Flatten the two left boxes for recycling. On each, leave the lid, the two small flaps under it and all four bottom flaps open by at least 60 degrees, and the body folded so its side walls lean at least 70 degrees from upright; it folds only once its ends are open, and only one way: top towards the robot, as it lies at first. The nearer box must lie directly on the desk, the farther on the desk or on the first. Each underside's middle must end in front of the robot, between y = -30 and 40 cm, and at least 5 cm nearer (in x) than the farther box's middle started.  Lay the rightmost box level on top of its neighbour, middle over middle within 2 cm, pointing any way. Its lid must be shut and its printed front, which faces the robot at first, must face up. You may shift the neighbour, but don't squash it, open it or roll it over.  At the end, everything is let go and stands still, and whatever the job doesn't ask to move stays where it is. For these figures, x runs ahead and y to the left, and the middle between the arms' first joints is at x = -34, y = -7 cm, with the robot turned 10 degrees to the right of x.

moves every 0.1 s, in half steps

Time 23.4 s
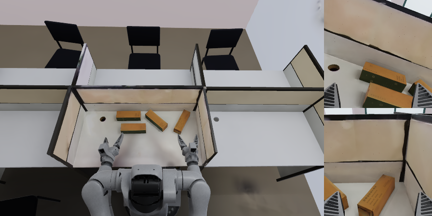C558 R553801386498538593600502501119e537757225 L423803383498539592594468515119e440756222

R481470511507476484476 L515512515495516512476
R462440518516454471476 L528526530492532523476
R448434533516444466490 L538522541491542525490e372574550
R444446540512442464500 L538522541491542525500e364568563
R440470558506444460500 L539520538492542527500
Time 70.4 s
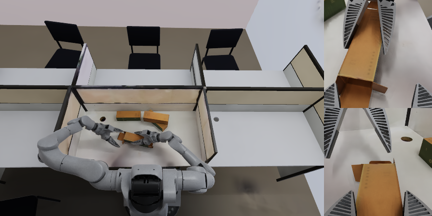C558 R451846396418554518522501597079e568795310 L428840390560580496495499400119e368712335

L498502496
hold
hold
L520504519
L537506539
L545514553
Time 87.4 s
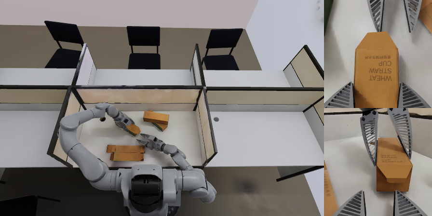C558 R462850400421540547552501586047e566796285 L444847419532595504450520416072e389708360

R497504499
hold
hold
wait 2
R496504500
R490508503
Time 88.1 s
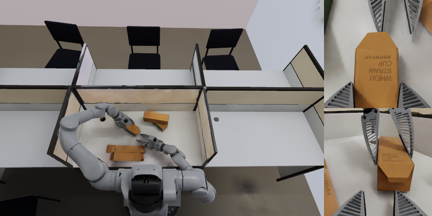C558 R461851399421541546551501586047e565796285 L444847419532595503450520416072e389708360

R482506512
R476504518
R489488513
R505474502
R516466496
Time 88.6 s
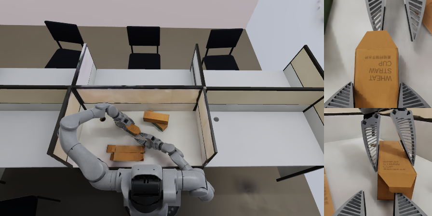C558 R457849402421540547551500586047e563797287 L444847419532595504450520416072e389708360

R516468491
R504486503
R490502515
R481508520
R477510520
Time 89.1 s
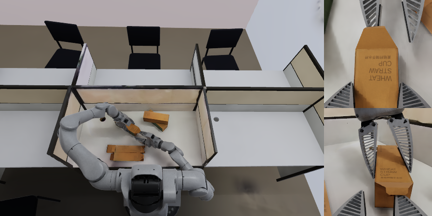C558 R456846404421540547551500586047e563797289 L444847419532595503450520416072e389708360

R479508516
R481504515
R485504501
R489504488
R503504480
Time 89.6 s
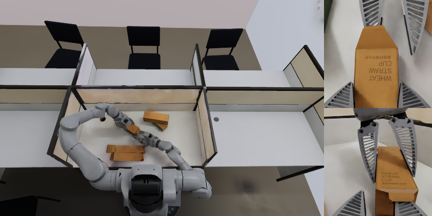C558 R452846405422540547551500586047e560798291 L444847419532595503450520416072e389708360

R514502476
R518502470
R513502465
R506502465
R500502463 L500500504
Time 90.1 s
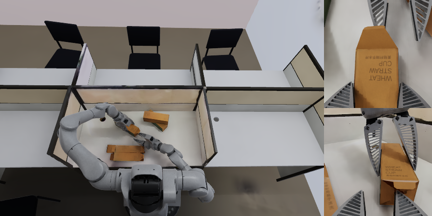C558 R456847399422541547552500586048e563797285 L444847419532595503450519416072e389708360

R496500468 L502498504
R494500476 L502498504
R489502492500500500540
R486506503500500500540
R488504507500502500540
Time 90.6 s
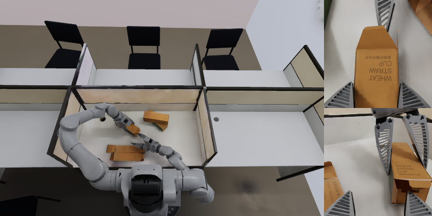C558 R453847396421541546551501586090e563797283 L444847419532595503450520416072e389708360

R489500504500502500536
R480500497500500500525
R476502493500500500509
R474504503
R474506514
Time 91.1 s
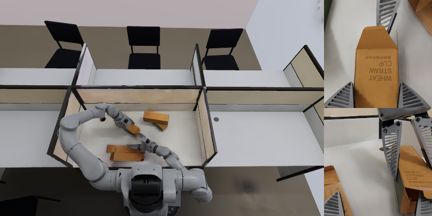C558 R447847395421540546551500586119e559797284 L444847419532595503450520416072e389708360

R476510522
R479512523
R495508523
R507502526
R509500516
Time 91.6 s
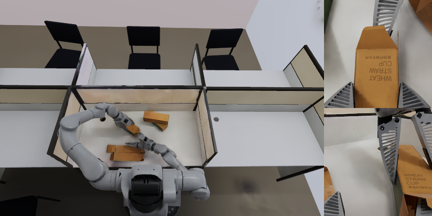C558 R444849400421540546551500586119e556798288 L444847419532595504450520416072e389708360

R508498510
R516498500
R524498494
R530496493
R533496493 L496502497
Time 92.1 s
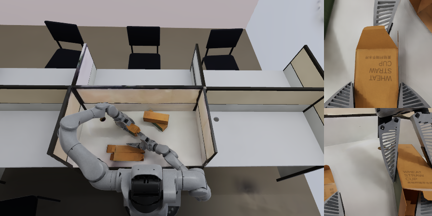C558 R447848398421540546550500586119e558798287 L445847420533594504450521416072e389708360

R534496500 L498502496
R535496506 L497504495
R535498515 L497504495
R535498522 L499504494
R524496519 L501504493
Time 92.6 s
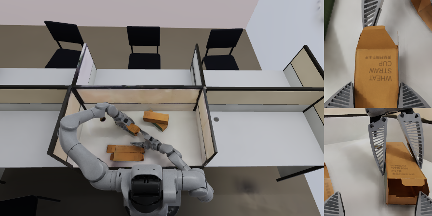C558 R455847400421540547551500586119e562797286 L444847420532595504450521416072e389708360

R516498512 L501504493
R502496499498500501469 L500502496
R488494486498500501469
R477496487498500501486
R472502495
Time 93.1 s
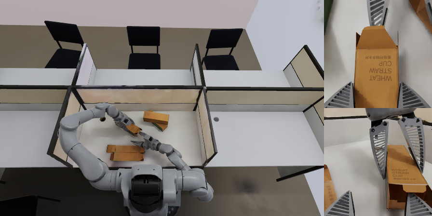C558 R453846399421540546551501586086e562797286 L444847419532595504450520416072e389708360

R473504508
R476506518
R485512515
R494514510
R503512501
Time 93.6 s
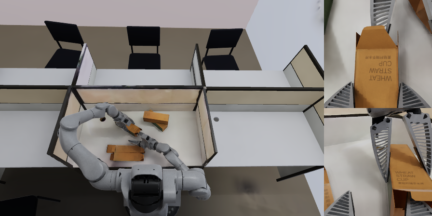C558 R448848401421541546551501586086e558798289 L444847419532595503450520416072e389708360

R511508496
R520512491
R526516488
R525518487
R524520485
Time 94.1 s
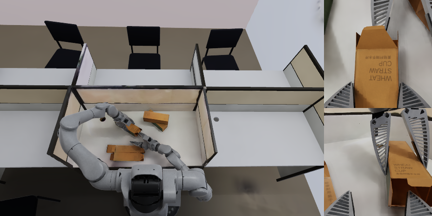C558 R452850399421540547551500586086e560798286 L444847419532595503450520416072e389708360

R520524487
R515526490
R511518492
R509510495
R526484490498502501514
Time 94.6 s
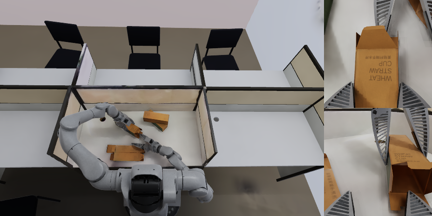C558 R455853398421540547551500586089e563797285 L444847419532595503450520416071e389708360

R546460484498502501514
R559454486497500499507
R564460497
R540480498
R512498493
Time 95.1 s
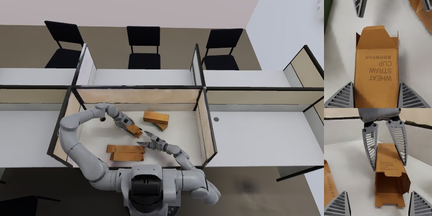C558 R466844398421540547551499586099e571794281 L444847419532595503450520416071e389708360

R501504493
R502504495
R503504496
R502504495
hold
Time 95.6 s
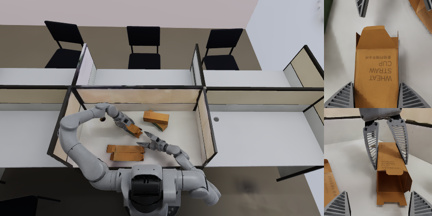C558 R466844397421540547551500586099e571794282 L444847419532595503450520416071e389708360

hold
hold
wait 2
R495456521 L500500500500500500524
R489414542 L500500500500500500524
R461428570500500496500 L488462500500500500515
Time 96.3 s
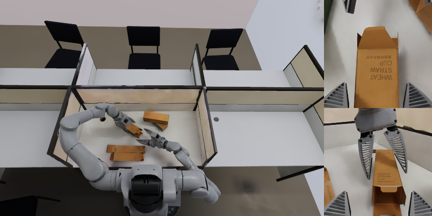C558 R464836401422542546551502586099e569795287 L444846419532595503450520416093e388708359

R434464584497500490500 L475424500
R414484588494500485500 L447426511499492494500
R406490586494502481500 L421448518495486491500
R401496582497502486500 L403474523489476488500
R400500580501502493500 L404484528484470484500e488542495
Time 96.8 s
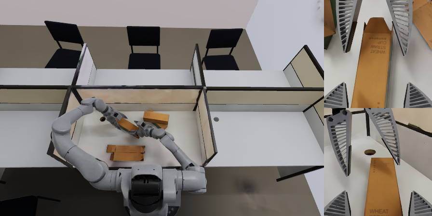C558 R442836418427554542551502586099e550797312 L428833422539592501461518409094e383706354

R409528571 L400498525480468481500e502560512
R413548562 L397512516476466481500
R440538544 L438514507486480492500
R462520530 L478516498496494500500
R482506517502500499460 L502504499
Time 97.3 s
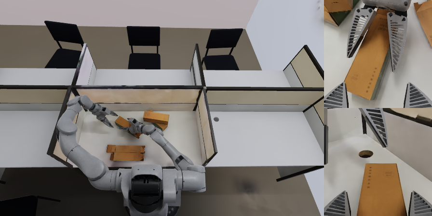C558 R428846428428555543552502585090e536794322 L413833426548588499480510403094e385716357

R491498509502498499460
R497496506504498498460
R499498503502500499460
R500498504503500501460
R500498504503500501460
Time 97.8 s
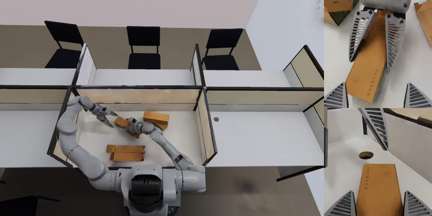C558 R427845428428554542551501586079e536793323 L413833426548588499480510403094e385716357

hold
hold
hold
hold
hold
hold
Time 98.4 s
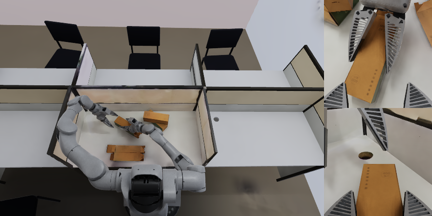C558 R427845428428554543551501586079e537794322 L413833426548588499480510403094e385716357

R520488482 L510502490497500499488
R541478462500498500490 L521506480497500499488
R555488447499490498490 L523508476496500500494
R559502440497484499490 L524506478495500498500
R561506441497476499490 L526506477
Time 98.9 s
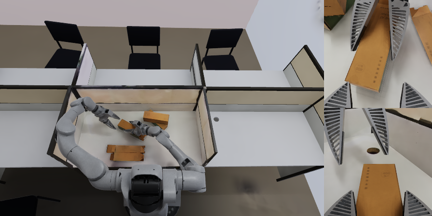C558 R437843418424554537544500590079e548796318 L419835421548588496479506402081e384714356

R559506440499470498490 L526508477495500498500
R561502448500466500490 L524506478e499490498
R560498451501464502490 L528506476495500498500
R545504473502478499490 L533500482496500497500
R524510489502494499490 L530504479495498498500
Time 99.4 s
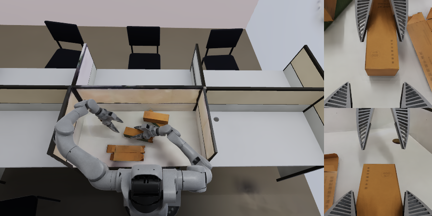C558 R450845407418555518521500598079e564793320 L424837415548587492479503402081e383712355

R505506493 L528506476495498498500
R501506493 L529504477495498498500
R499504498 L518502488
R499504498 L507498496
R496502497
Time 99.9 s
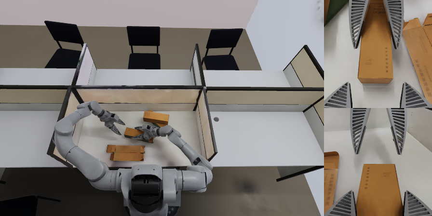C558 R450846406418555518521500598079e565793319 L429839411548587489479499402081e382712354

R498502496
R498502496
R498502496
R498502496
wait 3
L520516498500502500495
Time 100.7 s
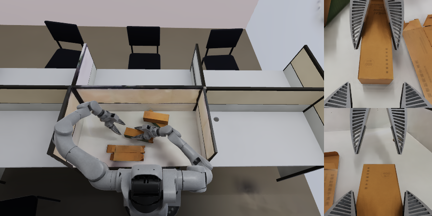C558 R450846406418554518521500598079e565793319 L429839411549587490480500402080e382712354

L538532498500502500495
L535536492500502500495
L523528492
L511516494498500501495
L502508495498502501493
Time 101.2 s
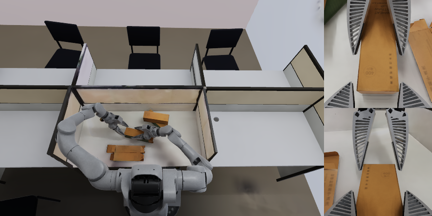C558 R450846406418554518521500598079e565793319 L435844410549587490480500402073e384714356

L501504497500502500493
L501502497500500500493
L502500499500500500493
R498502496 L500500500500502500493
R498502496 L500500500500502500495
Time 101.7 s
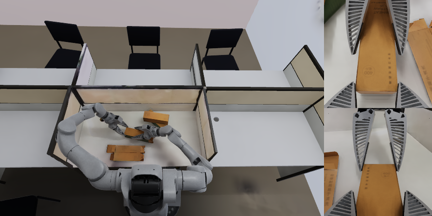C558 R450846407418554518521500598079e565793319 L435845410549587489480499402066e385714357

R498502496 L502500499500500500495
R498502496 L491502500500500500507
R498502496 L480502504
R500502496 L465508508
R503502496 L453514510
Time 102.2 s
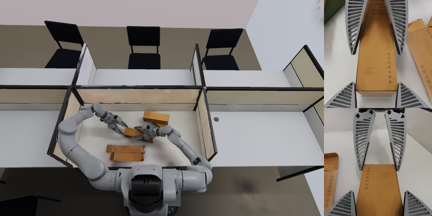C558 R450845407418554518521499598079e564793319 L432845411550586489479500402065e385716357

R503504496 L442526511
R503504496 L450530509
R503504496 L465534503
R501502497 L471538502
R501502497 L479538500
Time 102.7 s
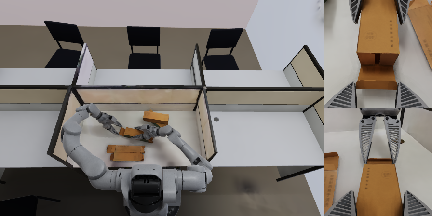C558 R450846407418554518521499598079e564793319 L421852414549587490480500402065e388724359

R501502497 L487538498
R501502497 L495522496499502498523
R501502497 L503510494499502498523
R501502497 L503502496500500500514
R501502497
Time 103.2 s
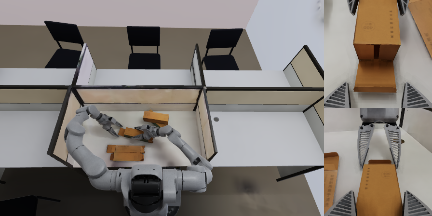C558 R450846406418554518521499598079e564793319 L421856413549586490480500402087e391729361

R501502497
R501502497 L496500500
R501502497
R501502497 L511474503498502501533
R501502497 L525446509498502501533
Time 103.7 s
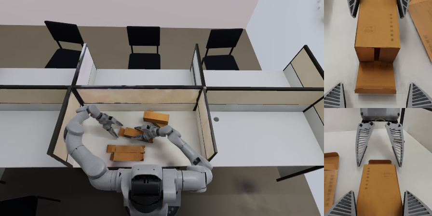C558 R450846406418554518521499598079e564793319 L422853413549587489479499402109e391727361

L536460537500496500517
L537488559502492499500
L545504565501490497500
L544510560497490499500
L530508534498494501500
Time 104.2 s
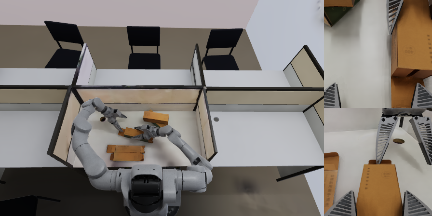C558 R450846406418554518521500598079e564793319 L430850427550587493486500401118e399728366

L515508506
L504502498
hold
hold
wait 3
L510510501
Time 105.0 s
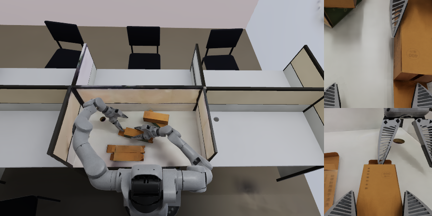C558 R450846406418554518521500598079e564793319 L432850428549587493486500401118e400728366

L519518501
L526516497
L527508494
L515502482
L503498476
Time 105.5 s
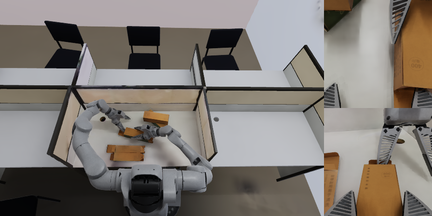C558 R450846406418554518521500598078e564793319 L436853426549587493486500401118e399728366

L495496482
R504502503 L495498487
R506504506 L486500492
R506504506 L477502495
R504504507 L475502491
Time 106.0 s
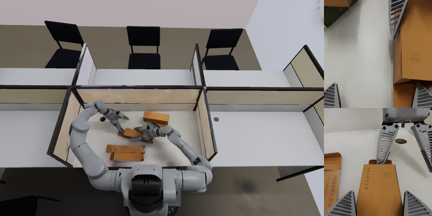C558 R450846405417554517520500598078e564793319 L433852425549587494487500401118e396726365

R504502507 L481502486
R504502507 L482498480
R504502507 L480496477
R504502507 L484492479e491492496
R504502507 L484486488
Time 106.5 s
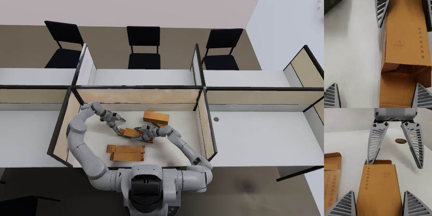C558 R450846405417554517520500598078e565793319 L427853421548587492486499401118e394726363

R504502507 L481470511
R504502507 L471466518
R504502507 L474472503
R504502507 L484482484
R504502507 L488490445
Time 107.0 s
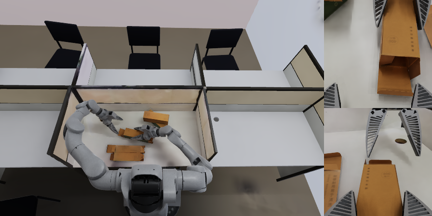C558 R450846405417554517520500598078e564793319 L421847419549587492486499401118e390722360

R504502507 L492498415
R504502507 L519506389500488484500
R504502507 L541514379499476469500
R504502507 L548526405497482479500
R504502507 L556528444499494494500e475514463
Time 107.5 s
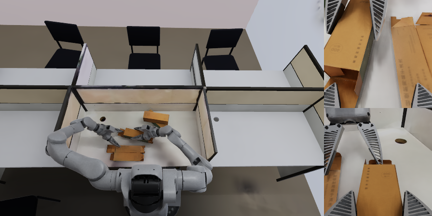C558 R450846405417554517520500598078e564793319 L428852395560580497496500400118e374718344

R504502507 L554516477e491508487
R504502507 L541512484
R504502507 L525506500
R504502507 L516500507
R504502507 L511498517
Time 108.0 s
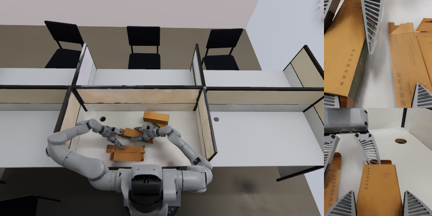C558 R450846405418554517520500598078e564793319 L436854393560580497495499400118e373719344

R504502507 L509498525
R505502504 L503498521
R503504501 L497498515
L487496514
L481496515
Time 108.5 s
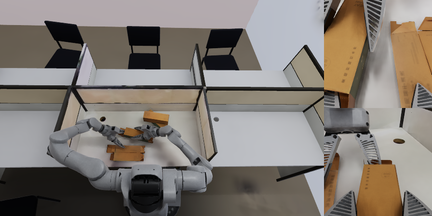C558 R450846406418554518521500598078e564793319 L434855394559580495495498400118e375720346

L479496520
L480494522
L485494527
L492494527
L499486528
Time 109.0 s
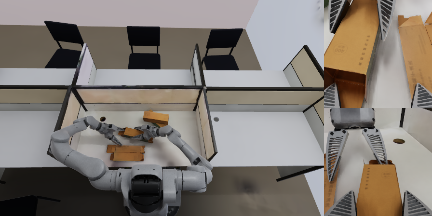C558 R450846406418554518521500598078e564793319 L429854399559581497496500400118e376721347

L497482524
L499466519
L498452513
L497434504
L494426494
